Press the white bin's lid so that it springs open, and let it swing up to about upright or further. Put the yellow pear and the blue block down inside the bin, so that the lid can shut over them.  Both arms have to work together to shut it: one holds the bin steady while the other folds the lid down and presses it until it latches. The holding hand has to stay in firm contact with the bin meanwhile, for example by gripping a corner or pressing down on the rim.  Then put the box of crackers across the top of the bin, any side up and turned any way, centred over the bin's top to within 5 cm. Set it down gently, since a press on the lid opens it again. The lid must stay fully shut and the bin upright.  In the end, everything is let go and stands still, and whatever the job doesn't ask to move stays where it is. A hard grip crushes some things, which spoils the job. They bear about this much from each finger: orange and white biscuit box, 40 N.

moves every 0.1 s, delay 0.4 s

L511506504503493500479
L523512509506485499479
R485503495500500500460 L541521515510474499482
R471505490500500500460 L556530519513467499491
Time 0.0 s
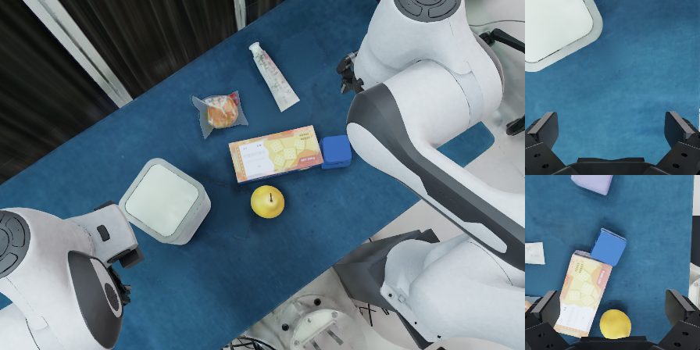C579 R542694315500600497554498416085e603609216 L437697249503600496550495414085e496608151

R447510481500500500460 L565535519515462500500
R430514475500501500460 L567537518516459500500
R419517471500501500460 L566537517517458500500
R416519471499501499460 L564536516518457500500
R415519472498502499460 L562536516518457500500
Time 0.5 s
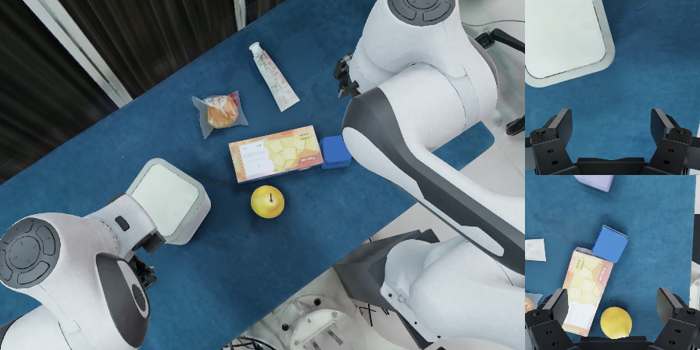C579 R539694314500600498554498416067e603608217 L448701255504600505569500428063e499610149

R415519474498502499467 L560535516517457500500
R413519475498502500477 L557535516517456500500
R412520475497502500487 L554535518517455501500e544525501
R412520473497502500500 L554535519517456500500e545523509
R411521473497502499500 L555535521517456499500
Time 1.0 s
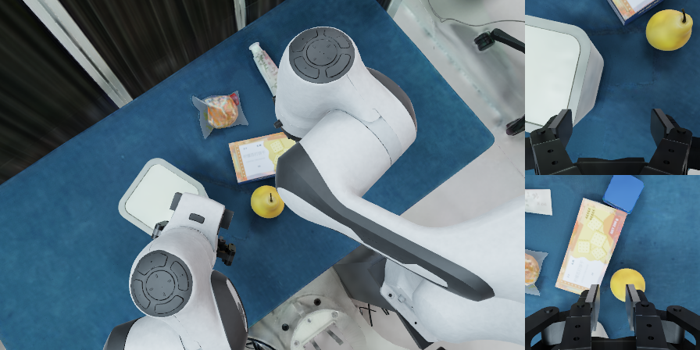C579 R511699303500600501555501417018e597605224 L474714264499597525596508472063e507617140

R411521473497502499500 L552532522516459498500
R411521475498502499500 L550529523514463497500
R416521478 L539522520512470497500
R422520480 L529516518510476498500e538541504
R436518485 L515509512507484499500
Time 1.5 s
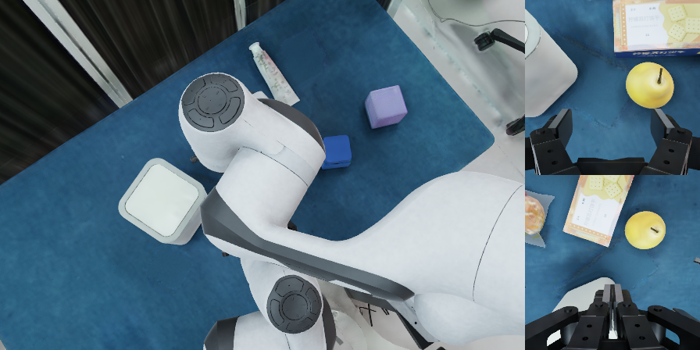C579 R482704292499600501555502417001e582601238 L496726270480590540596510527063e522627140

R448515489 L505505506504490500500
R466511495 L500502502502494500500
R480508499 L498502500500496500500
R490505501 L498503499
R495504501 L499504499
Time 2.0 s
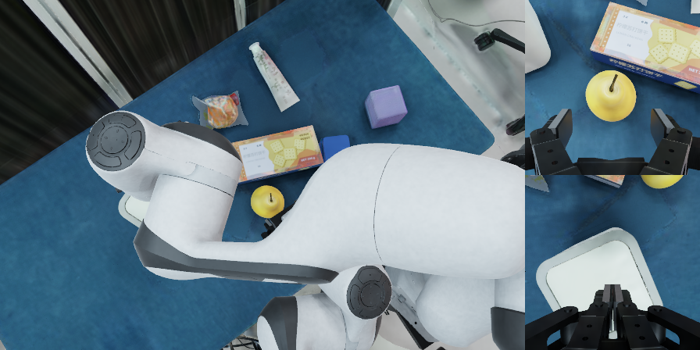C579 R456709283499600500555501416001e565603252 L510733276470585543583502555063e535637143

R498503500 L500503499
R500502499 L500502500
R501501499
hold
hold
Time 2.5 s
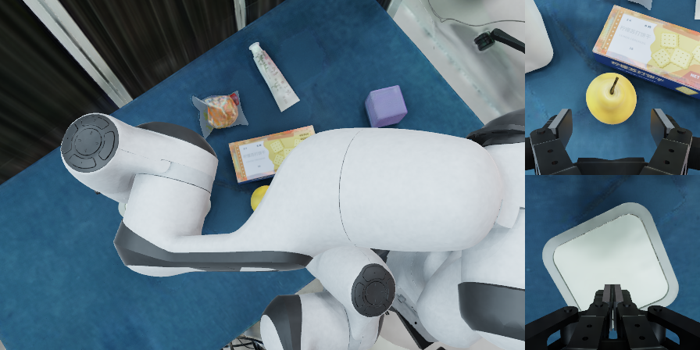C579 R449711282499600499554500416001e559605257 L509733276468585543581502558063e536640142

hold
hold
R509511495 L495513507
R517521490 L490525514
R520525488 L488528517
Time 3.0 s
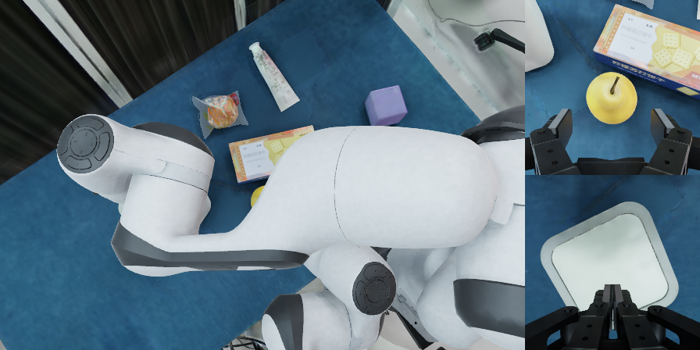C579 R449711282500600499554499416001e558606258 L509734276467585542581502559063e538641143

R518534489 L489527518499502500500
R516539492 L493524517499503499500
R511533496 L497522516499504498500
R507526499 L498521514500504498500
R504518500 L500514510500503498500e501488531
R501514501 L503506506500503498500e498489519
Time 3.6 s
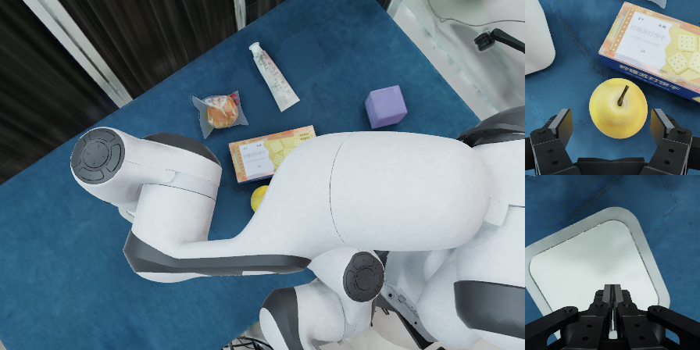C579 R453718279502600499554498416001e558606258 L505742280464584541579504561063e543642152

R501512502 L505499504501504498500
R501513502 L506496502501504498500
R502513502 L505496501501504499500
R502514501 L504496501501503499500
R502513501 L503497500501503499500
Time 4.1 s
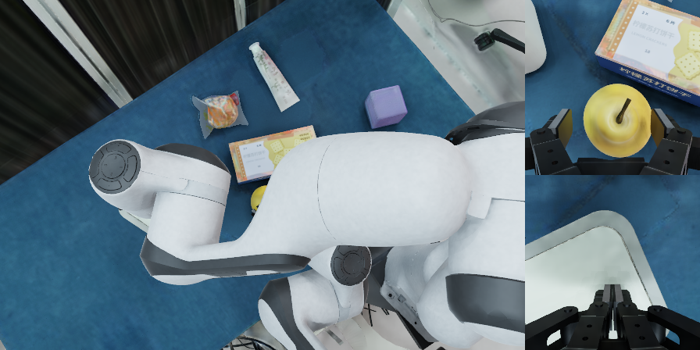C579 R455726278502600499554498416001e556607259 L502749284465585540579504561063e547641163

R502512502 L502498499
R502512502 L500499498500501499460
R502512502 L498500498499500500460
R502512502 L497500498500500500460
R502512502 L497500500500500500460
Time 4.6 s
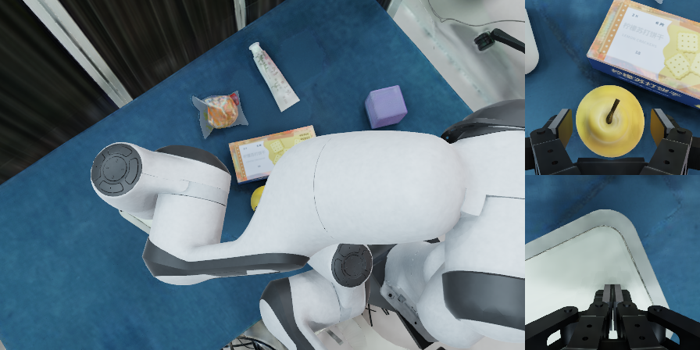C579 R455727278502600499554498416001e556607260 L504748285466584542581503559063e546640164

R503512501 L498499501500500501460
R503512501 L499500501500500500463e503505497
R503512501 L500500501500500500463
R503512501 L500500501500500500463
R503512501
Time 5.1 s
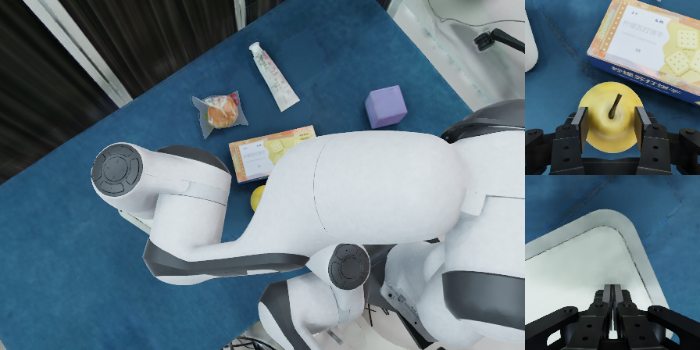C579 R454727278501600499554499416001e556607260 L504748284468585542581503558037e545638165

R503512501
R503512501
R503512501
R503497501 L501493501
R503482501 L501487501
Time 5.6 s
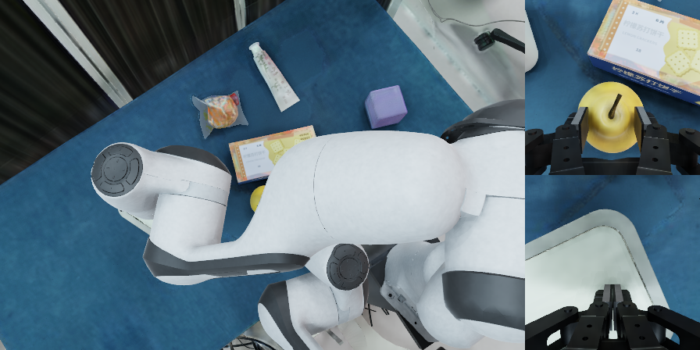C579 R454727278501600499554499416001e556607260 L504748284468585542581502558037e545638165

R503467501 L501481501
R503446501 L501461500
R504428500 L499444498
R507419504 L498429495
R511417508 L497423493
